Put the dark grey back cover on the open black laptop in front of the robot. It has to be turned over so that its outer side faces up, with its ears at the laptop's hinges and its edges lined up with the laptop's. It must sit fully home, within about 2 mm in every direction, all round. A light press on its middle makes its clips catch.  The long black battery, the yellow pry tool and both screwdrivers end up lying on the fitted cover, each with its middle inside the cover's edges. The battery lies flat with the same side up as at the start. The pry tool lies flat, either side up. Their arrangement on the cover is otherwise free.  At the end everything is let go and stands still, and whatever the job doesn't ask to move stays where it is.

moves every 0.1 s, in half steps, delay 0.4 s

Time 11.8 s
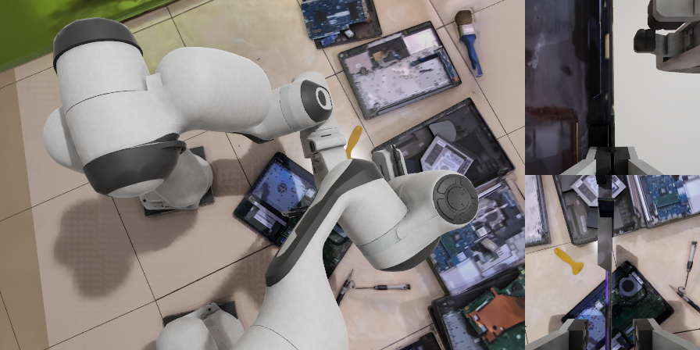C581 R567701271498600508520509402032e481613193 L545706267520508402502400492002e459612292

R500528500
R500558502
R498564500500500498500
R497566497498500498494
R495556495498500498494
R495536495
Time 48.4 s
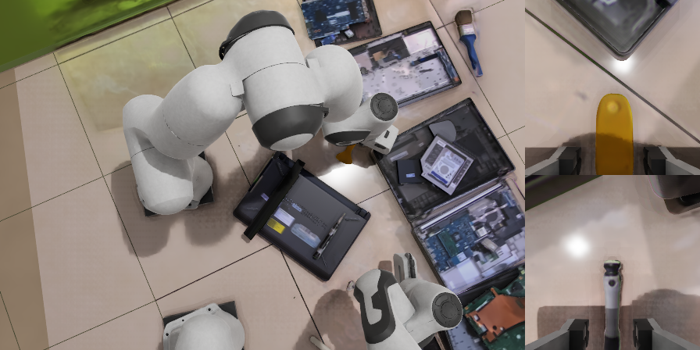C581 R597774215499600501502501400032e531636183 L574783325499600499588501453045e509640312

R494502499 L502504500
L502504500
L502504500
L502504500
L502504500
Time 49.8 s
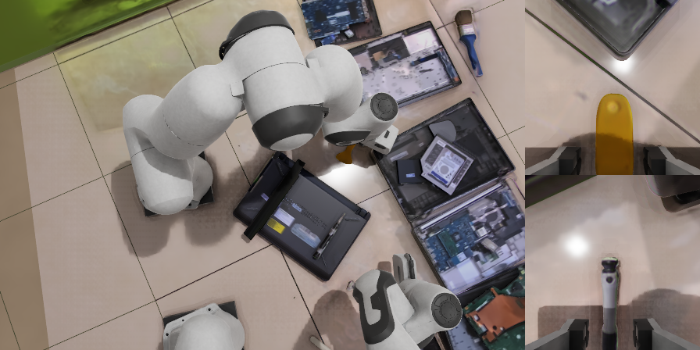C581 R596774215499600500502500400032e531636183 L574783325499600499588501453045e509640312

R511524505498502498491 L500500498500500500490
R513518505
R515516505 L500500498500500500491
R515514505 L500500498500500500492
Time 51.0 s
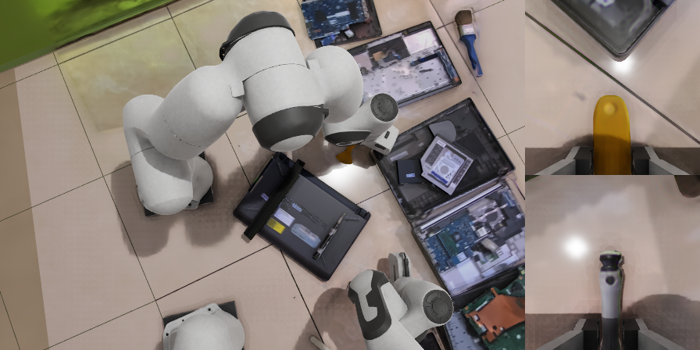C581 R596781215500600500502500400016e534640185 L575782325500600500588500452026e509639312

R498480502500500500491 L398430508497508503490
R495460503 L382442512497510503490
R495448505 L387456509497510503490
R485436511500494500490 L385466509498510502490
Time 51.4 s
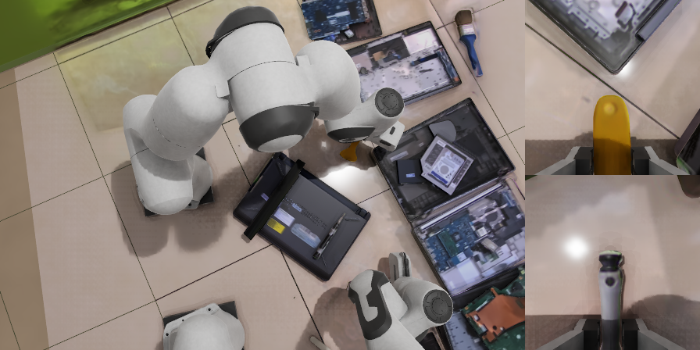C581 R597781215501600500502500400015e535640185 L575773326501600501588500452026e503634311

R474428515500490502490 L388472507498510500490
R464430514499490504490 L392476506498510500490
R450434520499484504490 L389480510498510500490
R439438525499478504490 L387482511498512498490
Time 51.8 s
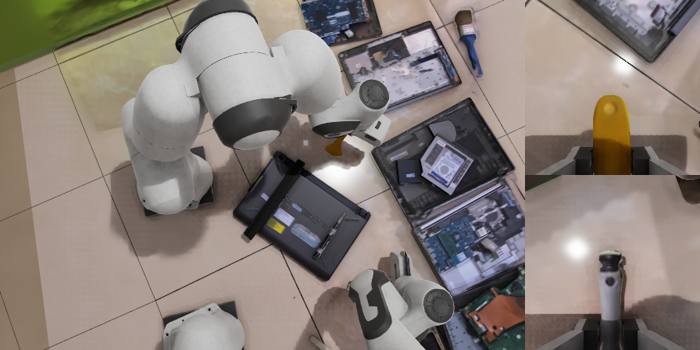C581 R597780216502600500503500400015e534639185 L563767328499600501587501450026e494627310

R435446526499478506490 L393484511498510498490
R425452534497472505490 L389488512498510498490
R419456539497468505490 L387490511498510498490
R419462539497468503490 L393492511498510498490
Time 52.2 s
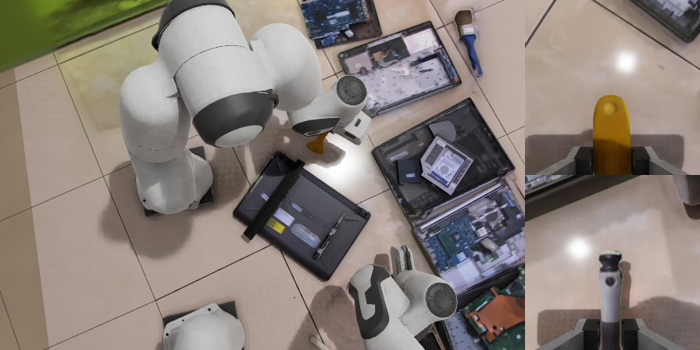C581 R596773221503600501508501400015e530635185 L550766330498600501585502447026e487623310

R416466545497466503490 L421490507498508498490
R413470548496462501490 L448488503498506498490
R418472545496462501490 L471486500
R416476547496462501490 L482486498
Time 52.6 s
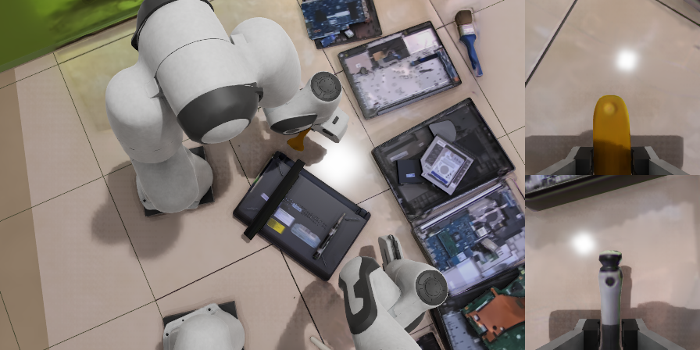C581 R589769229502600502520501402015e526632187 L536766332498600500583501444026e482620310

R418478547496460499490 L486488497
R422480544496462499490 L484490496
R422484546496462499490 L486492497
R422486546497460497490 L490492498
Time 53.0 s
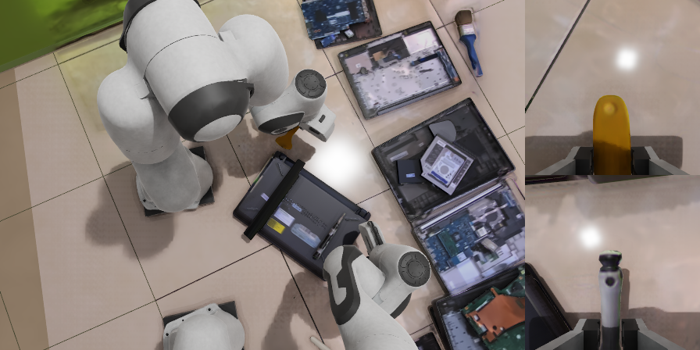C581 R579768239500600502536502407015e523629190 L530766333499600500582501443026e479619310

R425486542497462497490 L494496499
R424488544497462497490
R424488544498462498490
R429488541498464498490
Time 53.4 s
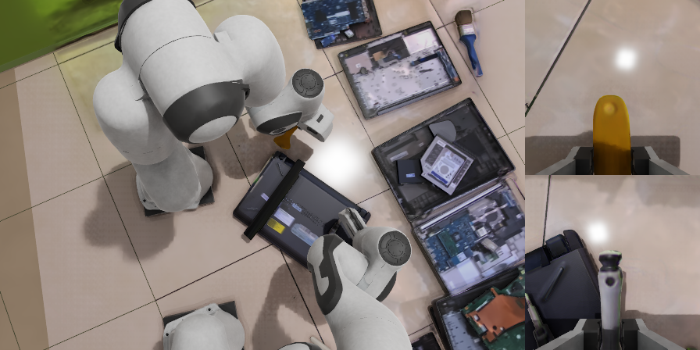C581 R569767248500600501551501414015e521628194 L528765333499600500581500442026e477618310

R447490525498472500490
R455490517498474500490
R463492510496478499490e474486515
R463494508496478499490e476488515
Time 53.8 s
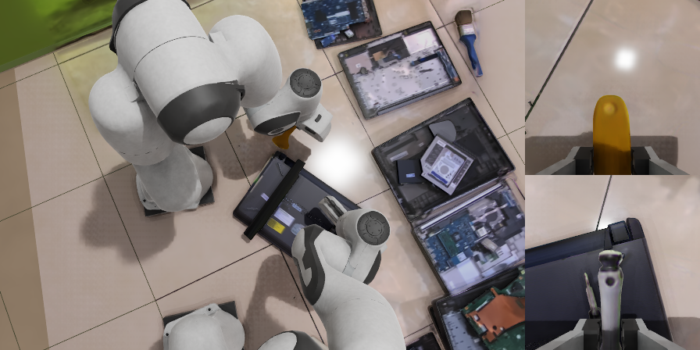C581 R559767258500600501565501424015e520628198 L527764333500600500581500441026e476617309

R466496507496480499490
R470494504498484500490
R476494499498486500490
R480494496498488500490
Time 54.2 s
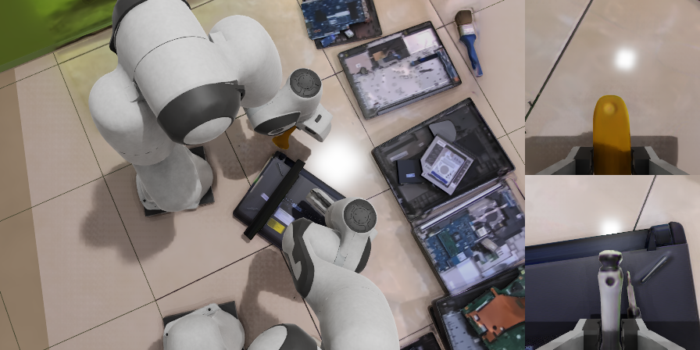C581 R553767264500600501573501431015e519628201 L527764333500600500581500441026e476617309

R480496496498488500490
R480496498498486500490
R480496496498488500490
R485496493498490500490
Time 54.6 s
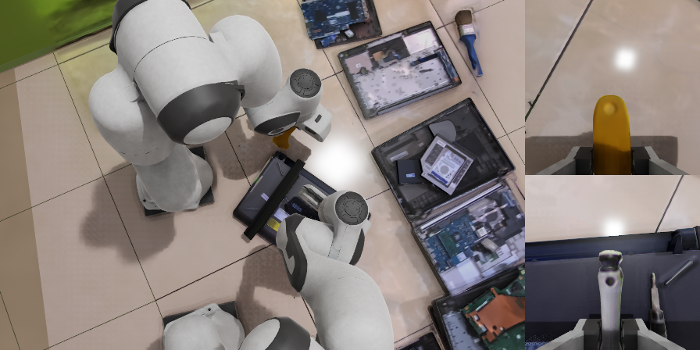C581 R549768267500600501577501436015e518628203 L527764333500600500581500441026e476617309

R488496489498492500490
R491496486498494500490
R493496486498494500490
R493496486498494500490
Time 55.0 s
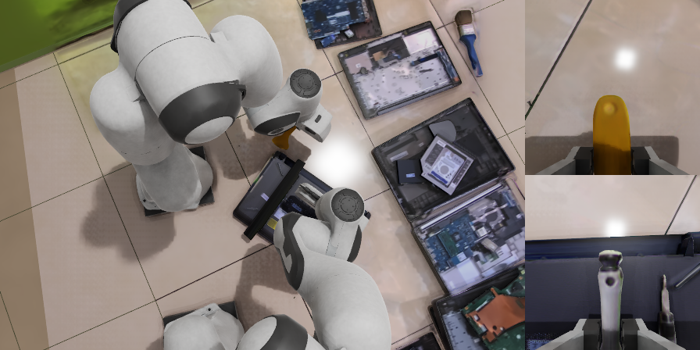C581 R548768269500600501579500439015e517628204 L527765333500600500581500441026e476618309

R493496486
R495494487
R498492489
R502492492
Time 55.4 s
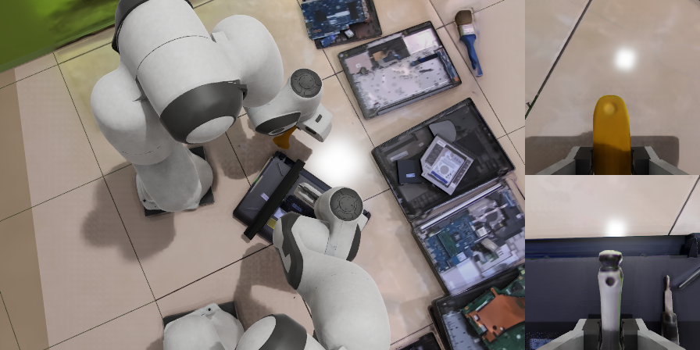C581 R547768269500600501580500440015e517628204 L528765333500600500581500441026e477618309

R503494495
R503496497
hold
hold
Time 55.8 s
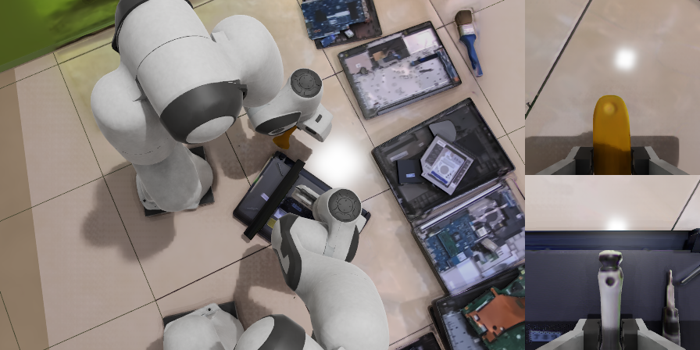C581 R546768268500600500581500442015e517628204 L528765333500600500581500441026e477618309

hold
R499502504
R499502504
R499502504
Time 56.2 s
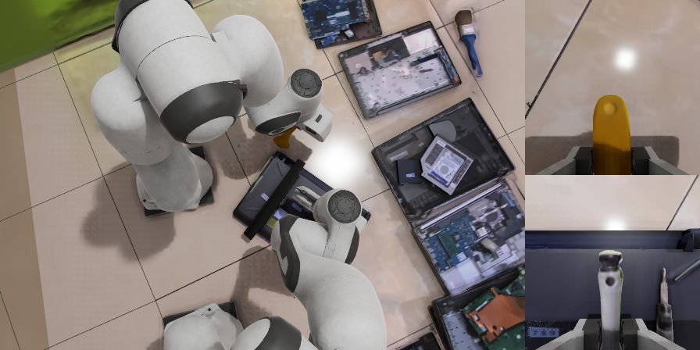C581 R546767267501600500581499442015e515627203 L528765333500600500581500441026e477618309

R497502503
R497502503
R497502503
R497502503
R497502503
R497502503
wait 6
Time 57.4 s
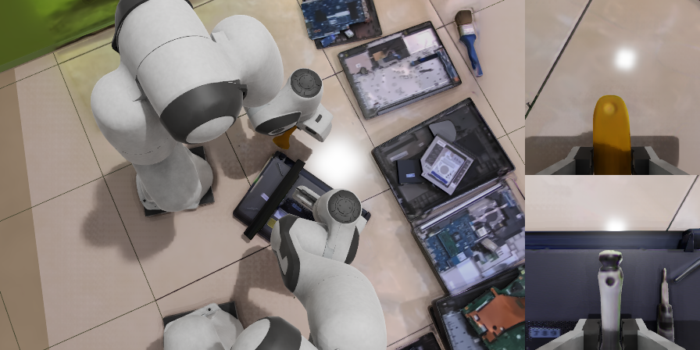C581 R546767267501600500581500441015e516627204 L528765333500600500581500441026e477618309

hold
R502526500
R502552500
R504554501
R503550503
R507532506
R508516508
R510506508
R511502507
R509500506499502496514
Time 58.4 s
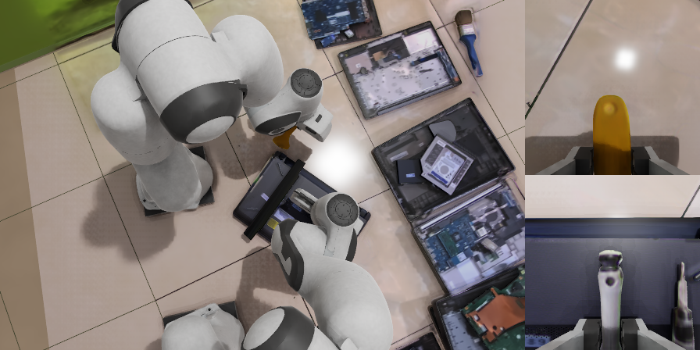C581 R545773266499600501581502442015e520630206 L528765333500600500581500441026e477618309

R509500504499502496514
R507502504498502498513
R504502501
R503482495 L503500470
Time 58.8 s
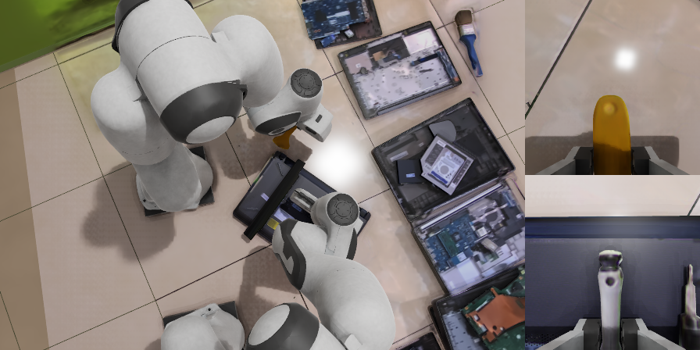C581 R545775267498600501581502442015e521632206 L528765333500600500581500441026e477618309

R503462488 L503502439
R504448482 L505502423
R506436462498504502500 L506502409
R507430442496504501500 L507500405
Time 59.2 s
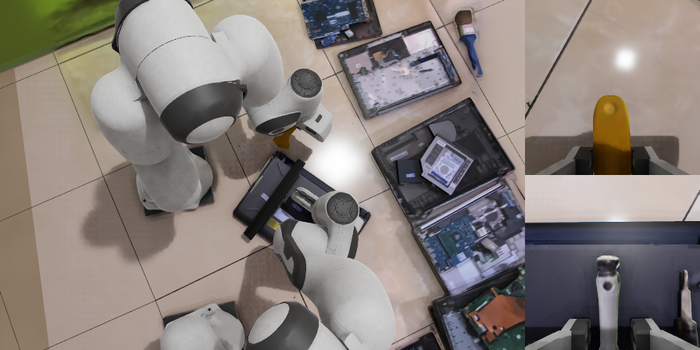C581 R546774267500600501581501441029e521631207 L528765333500600500581500441026e477618309

R504436429496504501500 L508498412
R501440412496506501500 L508498410503502495490
R500446400496506501500 L508498410503502495490
R499452397494506501500 L507498415503502495490
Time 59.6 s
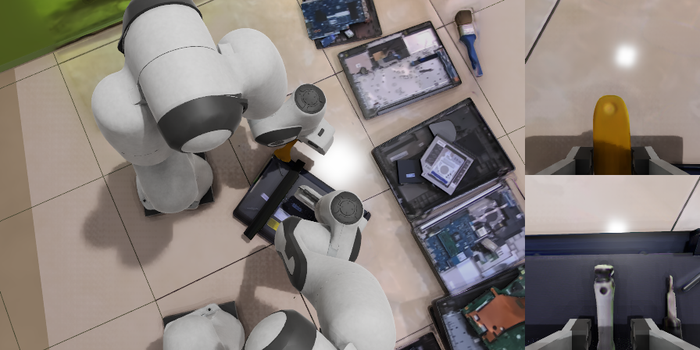C581 R548770268500600502580501439029e519629204 L529766322498600499581501442026e478618306

R500456391494506501500 L507498415
R501458387494508499500 L507498415
R500460389494508499500 L506500417
R501460385494508499500 L507500415
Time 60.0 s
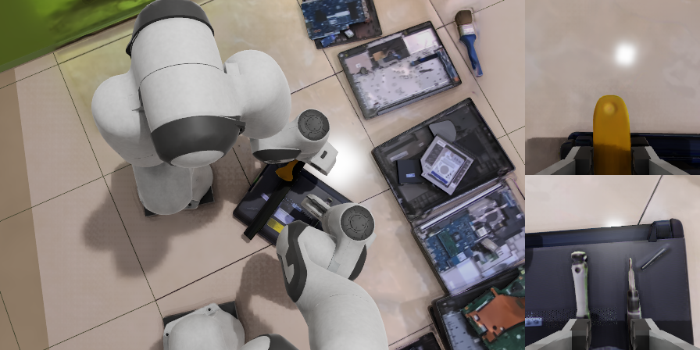C581 R551763259500600503577502436029e513624198 L530767308497600500581502442026e479618302

R501460385494508499500 L507502413
R501462387494508499500 L509504416
R499464385492508500500 L512510421
R500464383492508500500 L514516427
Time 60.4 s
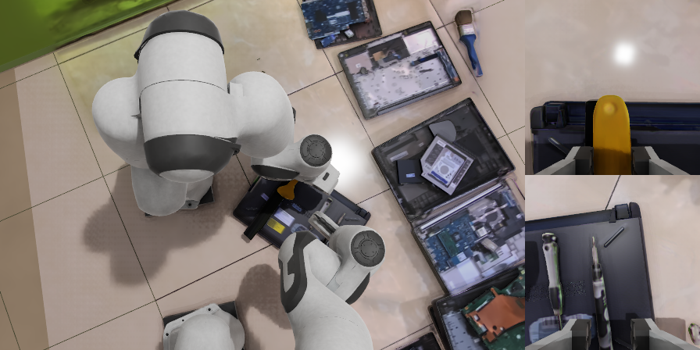C581 R554758247499600503573502431029e505619193 L530767295497600501581502442026e479618297

R498466389494506501500 L516522436
R499466387494508501500 L515534450
R499466385496508501500 L514544464
R498466389496508501500 L514550476
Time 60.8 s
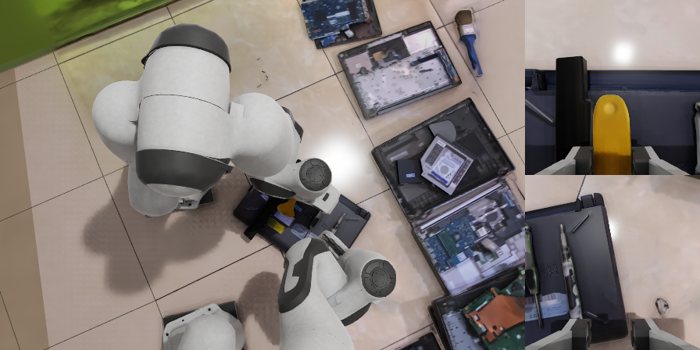C581 R558753234500600503568502427029e495615193 L530767283498600501581502442026e480618293

R500466389496510501500 L513544487
R500466389496510501500 L514538493
R497468395498510502500 L513528495
R491476422500506502500 L513520497
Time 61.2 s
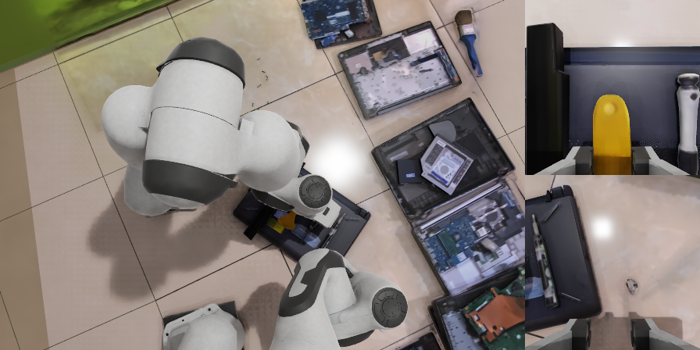C581 R561748220500600502565501424029e486614193 L531769276499600501581502442026e483619289

R482486451 L511514496
R477494474 L511510496
R474498486 L512508494
R476500486 L510508494497502495516
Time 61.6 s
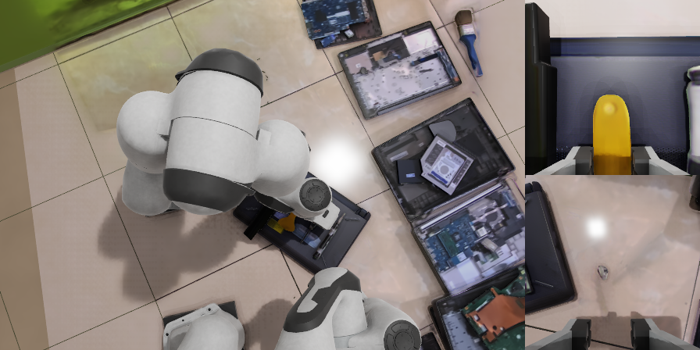C581 R564744207501600500560500420029e481613192 L531773275498600501581502442026e489622287

R476498486 L507508495498502498516
R480498487 L504508499498502498514
R486496491 L504506501
R493498494 L502474511
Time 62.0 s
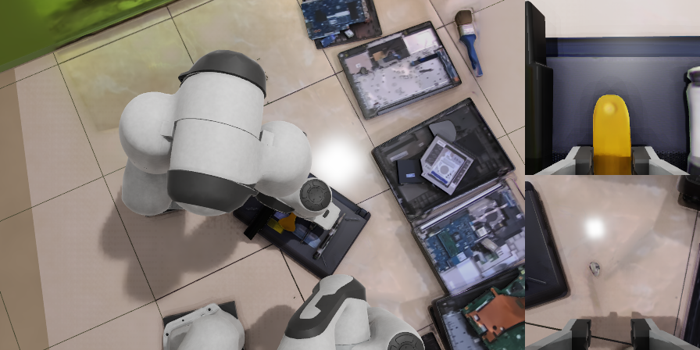C581 R564743204501600500559500419029e479613192 L531774275499600501581502442027e490623287

L502442519500502500500
L500440518
L497428540502506502500
R504502501 L491422559502512502500
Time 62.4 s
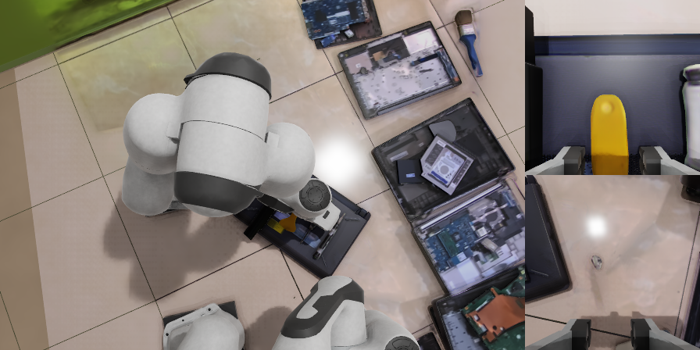C581 R562743202500600501560501420029e477613193 L532775274500600500581500441040e491624287

R503502503 L484432560502512502500
R503502503 L481436574502514502500
R503502503 L478440581502514502500
R503502503 L477444583502516502500
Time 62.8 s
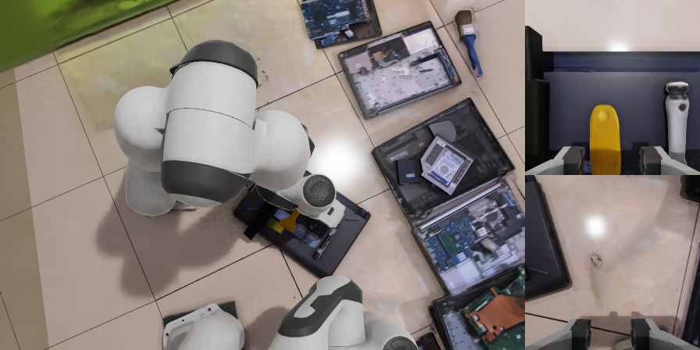C581 R561742202500600500560500420029e476613194 L535770276501600500581499441040e486621290

R503502503 L478446587500516502500
R503502503 L479446592500518502500
R503502503 L479448594499518504500
R503502503 L478448596499518504500
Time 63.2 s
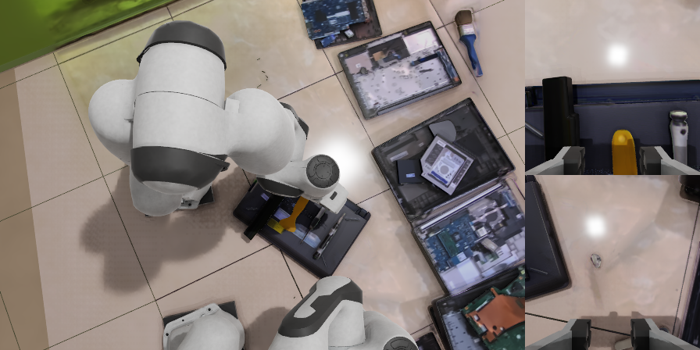C581 R561742202500600500560500420029e476613194 L536763287501600500578500438040e477617294

R503500503 L479448594499518504500
R503500503 L482448590498518502500
L484448589498518502500
L486450589498518502500
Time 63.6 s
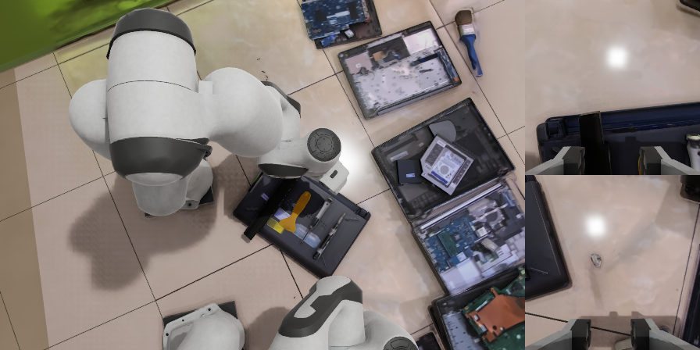C581 R561743202500600500560500420029e476613194 L536757300501600501574500432040e469614297

L487452583497518503500
L488462561497516503500
L489466549497514503500
L489470541499514504500
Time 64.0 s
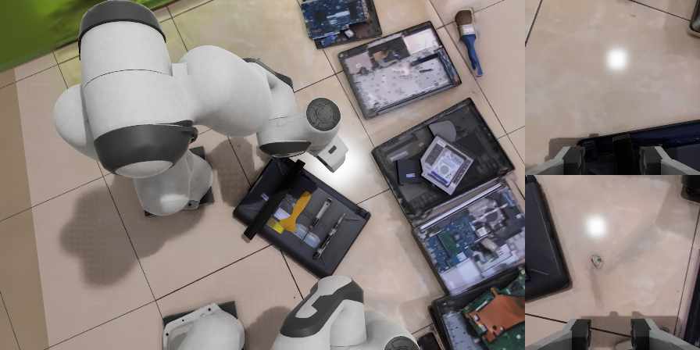C581 R562743202500600500560501420029e477613193 L535752314501600501569500428040e463613299

L488472536499514504500
L488472534497512503500
L487474530497512503500
L486476524497510503500
